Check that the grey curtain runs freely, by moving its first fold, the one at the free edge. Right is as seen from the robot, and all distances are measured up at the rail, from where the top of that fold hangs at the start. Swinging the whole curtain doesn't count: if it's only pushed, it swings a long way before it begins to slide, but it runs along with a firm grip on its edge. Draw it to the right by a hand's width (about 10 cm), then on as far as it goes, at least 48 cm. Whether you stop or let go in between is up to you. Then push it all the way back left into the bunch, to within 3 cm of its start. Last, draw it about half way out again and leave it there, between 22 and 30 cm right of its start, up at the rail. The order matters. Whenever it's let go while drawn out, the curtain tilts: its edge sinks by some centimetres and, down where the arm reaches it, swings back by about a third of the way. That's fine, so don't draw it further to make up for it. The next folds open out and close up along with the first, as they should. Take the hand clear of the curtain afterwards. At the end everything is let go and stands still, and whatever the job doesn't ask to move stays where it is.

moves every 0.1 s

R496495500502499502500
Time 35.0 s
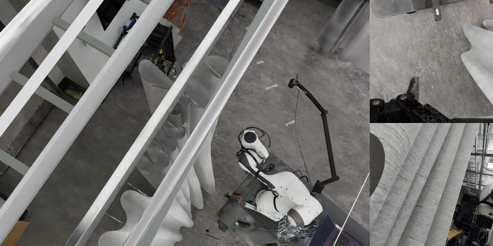C574 R596999382507600498420504440087e661999286

R492490499503498505500
R484480498507495510500
R477471497510492514500
R470461494513490520500
R466456491514488523500
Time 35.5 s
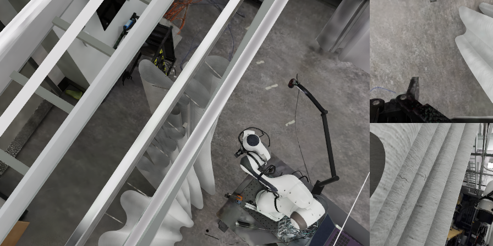C574 R590999383496600507424501435087e666999282

R464453489515487525500
R464453488516487526500
R464453488516487527500
R464454489516487527500
R465454489516486526500
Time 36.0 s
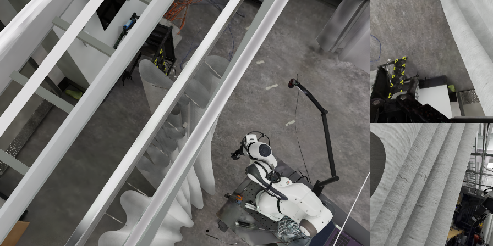C574 R576999381465591524435495425087e679999276

R465455489516486526500
R464454489515486525500
R464454489515486525500
R464454489515486525500
R464454489515486525500
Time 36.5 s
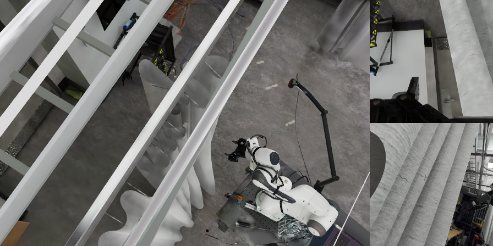C574 R563999379437570533449494414087e690999279

R465454489515485525500
R465454489516485525500
R469458490514487523500
R472462490513488520500
R479471492510490515500
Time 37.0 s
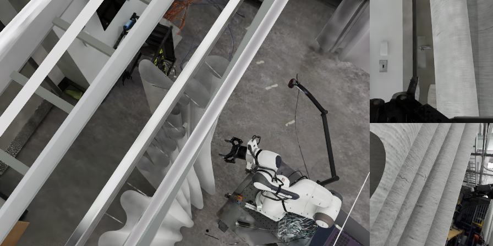C574 R551999376416544533463498407087e698999290

R485477494508492512500
R491486497505495508500
R496492499503497505500
R498496500501498503500
R499497500
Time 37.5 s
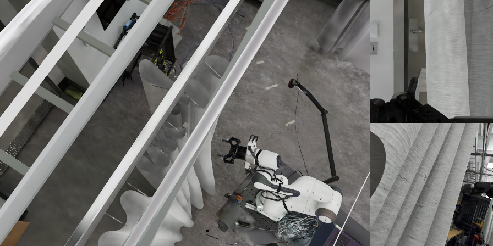C574 R548999375412536531467500406087e700999296

R499497500
R499497500
R499498500
hold
hold
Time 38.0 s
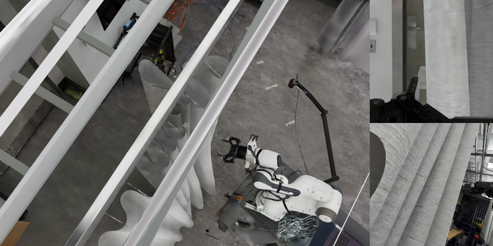C574 R548999375411535530468500405087e700999298

R492500502
R485500505
R472501511
R461502516
R454501520
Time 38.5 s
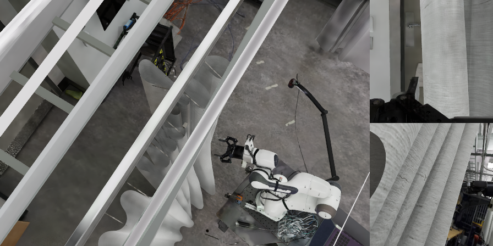C574 R542999376410533529469499405087e697999303

R451498523
R457497522
R463496520
R476495516501501498460
R487494513501501499460
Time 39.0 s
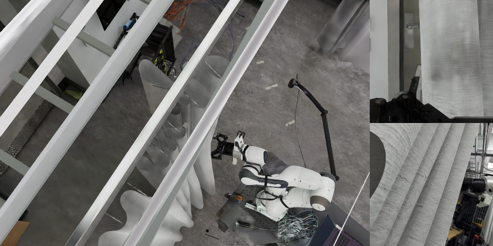C574 R530999381411534529469500405080e687999312

R499494512500501499460
R507494513500501500460
R513494514500500500460
R518494514500500499460
R520494512500499499460
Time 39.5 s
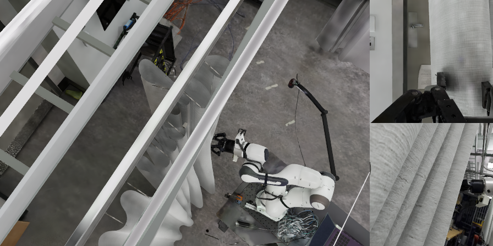C574 R532999385411533530468500405032e687999313

R521495511500499499463
R518496509500499499472
R515496505500499498482
R513495505500500498492
R514494508500501499494
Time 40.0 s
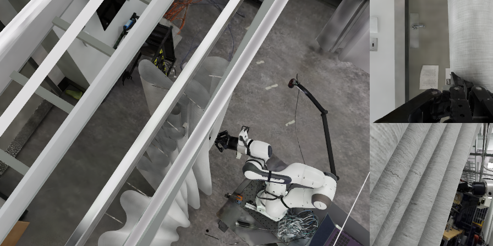C574 R537999389411534530468500405005e690999313

R519494519500502499495
R523495528500504499495
R530496541500505499495
R536499551499507498495
R541501561499508497495
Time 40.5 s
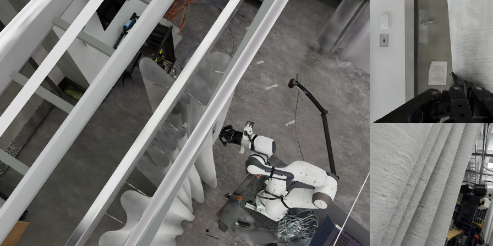C574 R544999400412531534464500407005e692999313

R544504565498509497494
R545505568498510497494
R545506569498510497494
R544506571498510496494
R543506572498510496494
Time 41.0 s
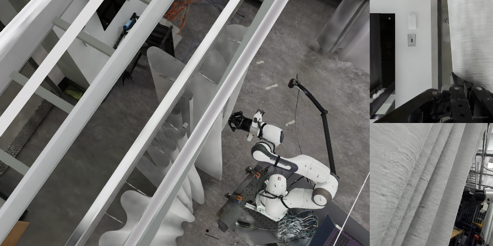C574 R559999423415531544454499411005e693999316

R542505572498510496494
R540504572499509495494
R539503572499509495494
R538502572499509495494
R538502573499509495494
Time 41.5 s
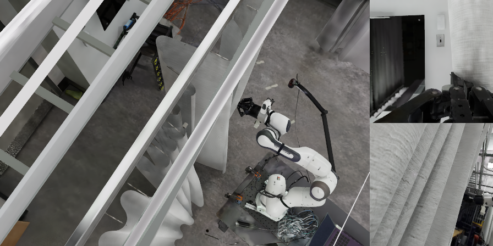C574 R574999447421530553444498417005e691999322

R539501573499509495494
R539501574499509495495
R540500574499509495495
R540499574499509495495
R541497573499509495495
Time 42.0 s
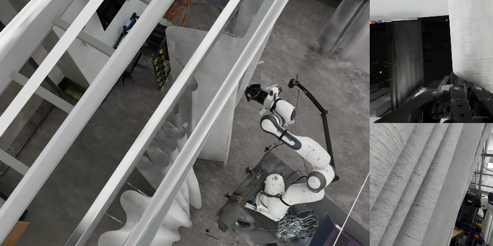C574 R588999472427531561435497424005e687999333

R539495570500509495495
R538494567500509495495
R534492560500508495495
R532491554500507495495
R527490544500505495495
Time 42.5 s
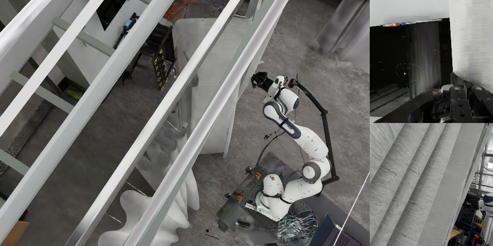C574 R599999493433532567428497430005e683999344

R524489537500505495495
R519488527500504495495
R516488521500503495495
R513488514500502496495
R511489509500502496495
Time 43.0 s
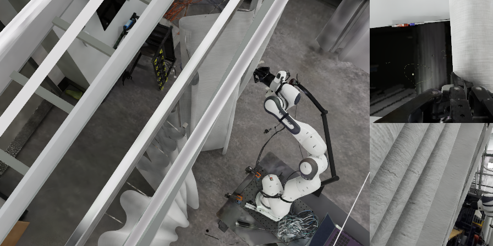C574 R602999500435533569426497432005e680999348

R510489507500501496495
R510490506500501496495
R510490506500501496495
R509490505500501496495
R508491505500502497495
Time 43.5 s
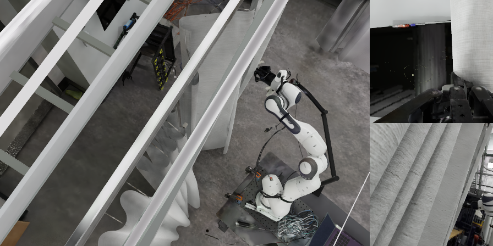C574 R603999501436534569427499432005e680999348

R506492503
R502495501
R499498500
R497499498
R497500498
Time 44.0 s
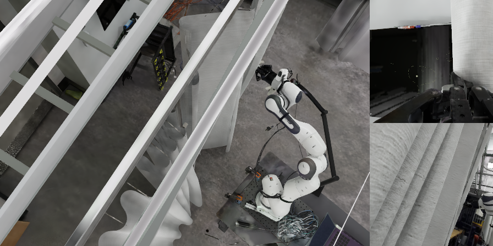C574 R605999502438535570425501434005e678999348

R497499498
R498499499
R498499499
R498499499
R498499499
R498499499
R498499499
R495499494
R493499489501498501495
R487498479501497501495
R483497470501496501495
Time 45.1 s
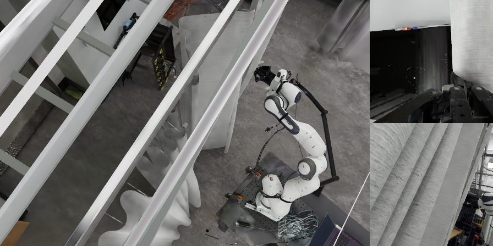C574 R602999500437536569426500433005e678999347

R478495457501494501495
R474494448502494501495
R469494439502493502495
R466495434502492502495
R464495430502492502495
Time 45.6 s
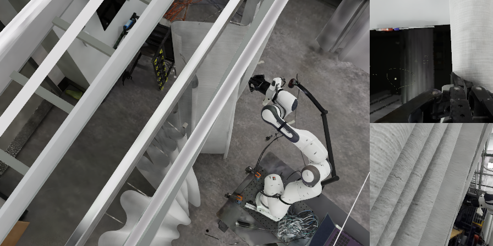C574 R592999482432537563432500427005e682999337

R464495428502491502495
R464495428502491502495
R465495427502491503495
R465495427502491503495
R465494427502491503495
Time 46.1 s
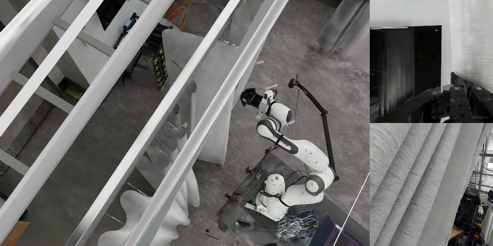C574 R577999458426537555441500420005e685999327

R466494427502491503495
R466493427502491503495
R466493427501491503495
R467492427501491504495
R467492427501492504495
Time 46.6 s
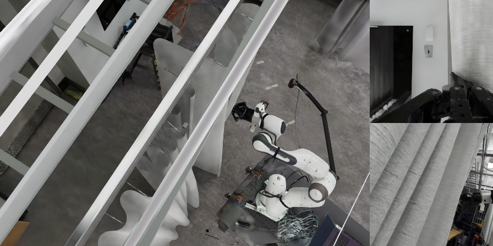C574 R563999434420538546450501413005e688999319

R467492428501492504495
R468492428501492504495
R468491429501492504495
R471491433501493504495
R473491437501493504495
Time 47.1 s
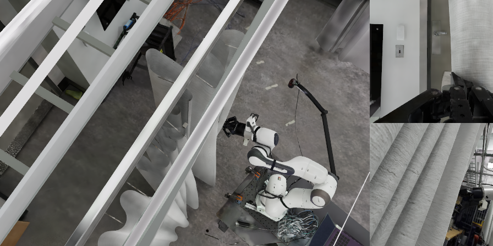C574 R548999410415538537461500408005e690999314

R477490445501494504495
R480490451501495504495
R485490461501496504495
R488490467501497504495
R492490476501497505495
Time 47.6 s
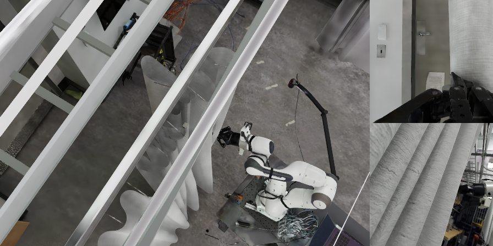C574 R540999395413538532466500406005e690999312

R495490481501498505495
R498490487501499505495
R499490490501499505495
R500490492501499505495
R501489493501499505495
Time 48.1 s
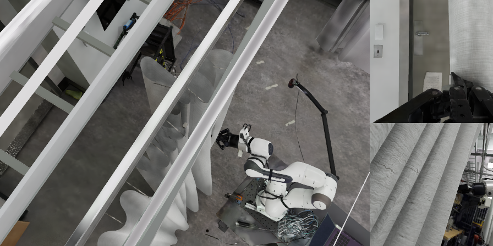C574 R539999392413538531467500406005e690999312

R501489494501499505495
R501489494501499505495
R501489494501499504495
R501489495501499504495
R501490497501499503495
R501490499
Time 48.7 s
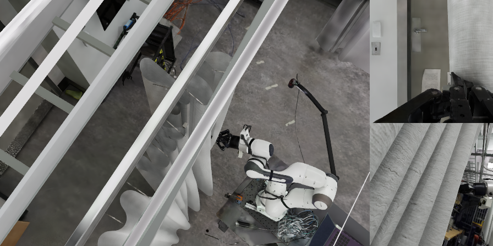C574 R539999390412536530468499405005e691999312

R501491500
R500493501
R500495501
R499497501
R498499501
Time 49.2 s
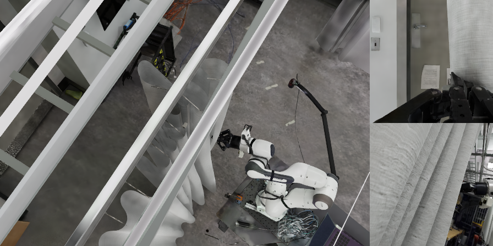C574 R540999390411534530468500405005e692999312

R498500501
R498501502
R498501502
R499501502
R499501502
R499501502
R499501502
R499501502
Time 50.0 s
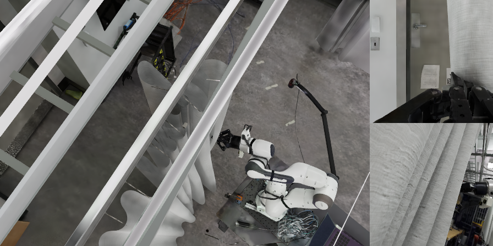C574 R540999390411534530468500405005e692999312

R499501502
R503502509500502499494
R508502516
R517503529500504500494
R526503542499506500494
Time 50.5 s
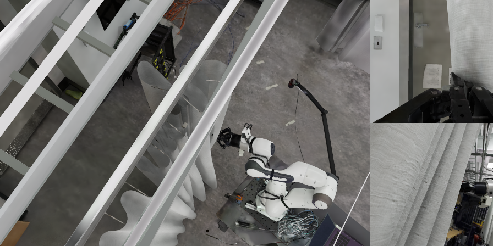C574 R541999394411533532466500406006e692999313

R533505552499507499494
R538509558499508499494
R541514561499509498493
R541520561499509497493
R541525560498508495493
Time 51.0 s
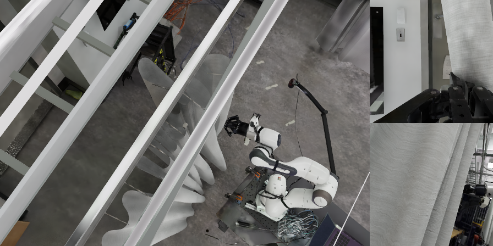C574 R552999414413529540458499409007e692999315

R540530559498508494492
R539534558497508493492
R537537558497508493492
R534538553497507492492
R531538548498506492492
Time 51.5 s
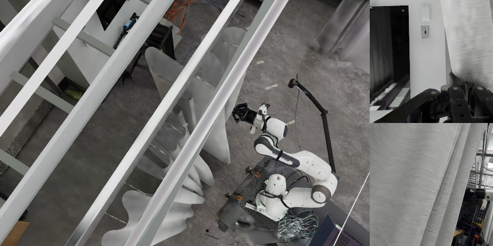C574 R564999434417527548449497414007e692999319

R524538537498504491492
R519537528498503491492
R513536517498501491493
R509535510498501491493
R507535506498500491493
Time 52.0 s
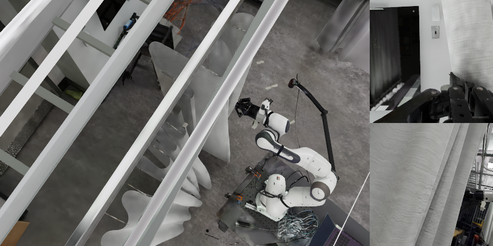C574 R568999441419528551446497416007e691999321

R507535504498500491493
R507535503498500491493
R507535503498500492493
R507533503498500492493
R507530502497500494493
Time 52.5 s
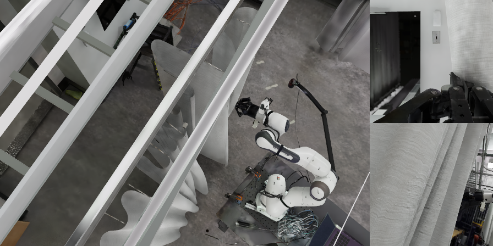C574 R569999443420531551446499416006e690999322

R505523499498500495493
R503515497499501497494
R501505496
R500497497
R499491498
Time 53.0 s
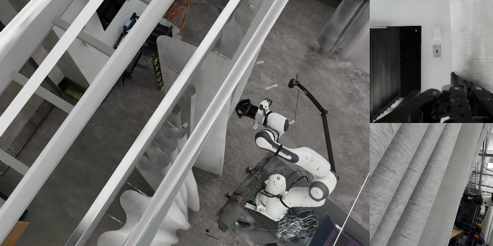C574 R570999442421537550446499416005e690999321

R499487499502500502495
R499487499502500502495
R498488499502500502495
R497488499502500503495
R496489499502499503495
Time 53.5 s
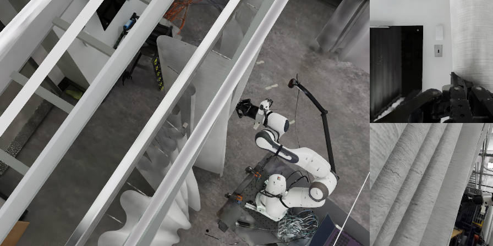C574 R571999443422537551445500416005e690999320

R496489498
R496490497
R496491497
R496492498
R497493498
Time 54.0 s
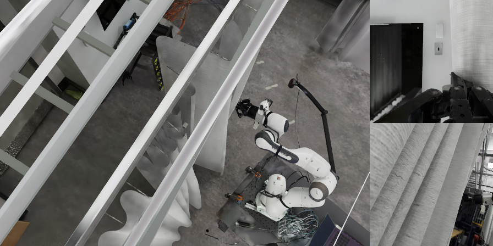C574 R570999442422536551446501416005e690999320

R498494499
R500495499
R501496500
R502498501
R501499502
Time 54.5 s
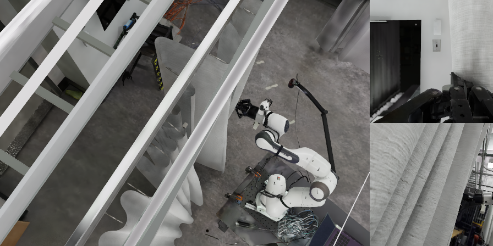C574 R570999442421534551446500416005e691999321

hold
R500502501
R499502501
R500502501
hold
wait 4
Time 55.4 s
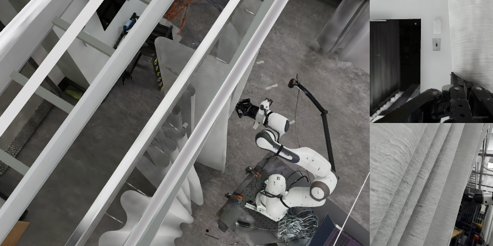C574 R570999442420533550446500416005e691999321

R500502500499501499540
R501502500499501499540
R503502499499501499540
R506508499499501498540
R513511495498501498540
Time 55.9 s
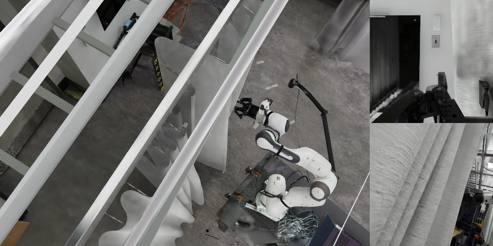C574 R570999442420532550447500415038e691999321

R519513491498501498540
R531514483498501497540
R540516475498501497536
R550519465498501496527
R556520459498500496517
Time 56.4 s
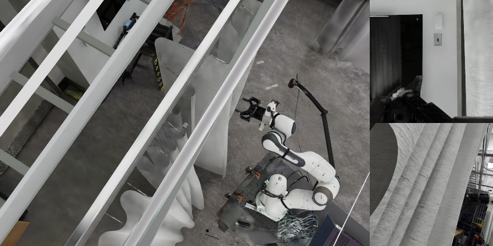C574 R580999438420531551446499416083e696999313

R555521457498500496508
R551521457499499497500
R539522462499499497500
R530522467499499497500
R518523474499499496500
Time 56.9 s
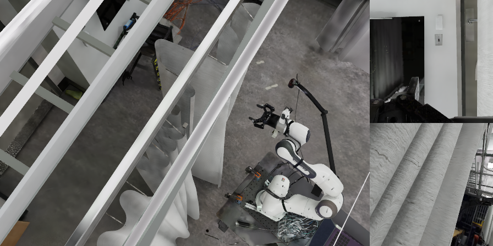C574 R597999428420530552445498416088e703999297

R511523480499499495500
R505523486499499495500
R502523490498500495500
R500523492498500494500
R500523493498500494500
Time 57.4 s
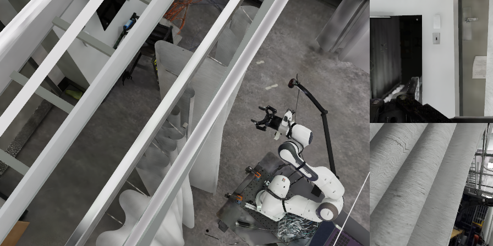C574 R599999425419530551447499416088e705999294

R500523493498500494500
R501522494498501494500
R501519495498501495500
R502513497499501497500
R501508499
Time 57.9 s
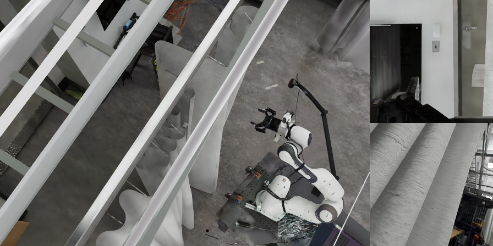C574 R600999423421534550446500416088e704999291

R500503501
hold
R499498502
R499498502
R499498502
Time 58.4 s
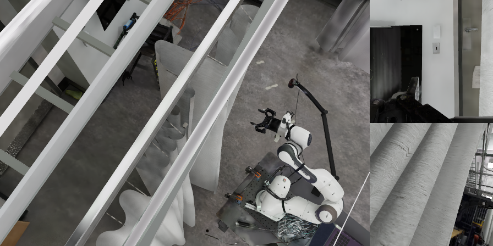C574 R600999423421534550446500416088e704999291

R499498502
R499498502
R499498502
R499498502
R499498502
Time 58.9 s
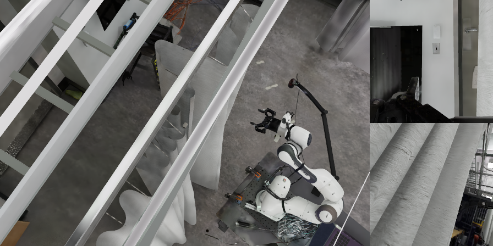C574 R600999423421535550446500416088e704999291

R500498502
R500497502
R500497502
R499498501
hold
hold
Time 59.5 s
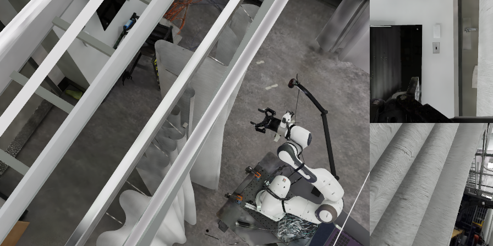C574 R599999423421534550446500416088e704999291

hold
hold
hold
hold
hold
